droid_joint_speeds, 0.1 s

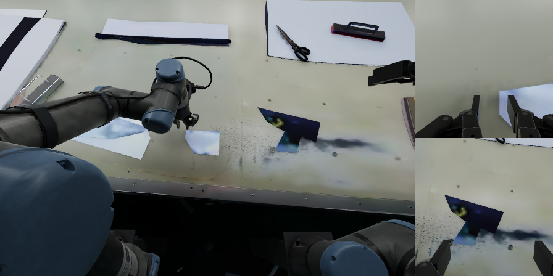R joints -72 -54 -113 -76 81 14, 376 -392 409, 47 -2 -88, 1 -100 3, 88. L joints -101 -106 -118 -46 90 -1, 463 106 41, 1 0 -100, -19 -98 0, 32. Camera 72 0 757, 43 1 -90, 1 -100 -1

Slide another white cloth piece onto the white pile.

[0.00, 0.00, 0.00, 0.00, 0.00, 0.00, 0.00, 0.00, -0.01, 0.01, 0.00, 0.00, 0.01, 0.63]
